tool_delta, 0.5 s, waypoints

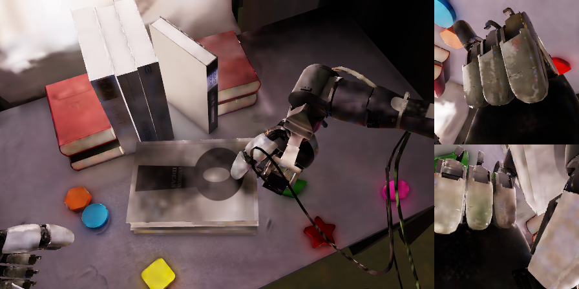R 59 664 289, -86 51 -2, -50 -84 -22, 51, tips 38 111 73, 41 36 79, 25 77 8, 41 75 -4, 54 73 -18. L -268 631 148, 62 43 66, -57 82 0, 53, tips 35 -110 79, 35 -32 82, 24 -73 13, 39 -71 1, 54 -71 -12. Camera 738, 0 88 47, 100 0 0

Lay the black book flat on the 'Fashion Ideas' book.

R435522454528502468518t500501500i500497500 L500500500500500500506t500501500i500500500
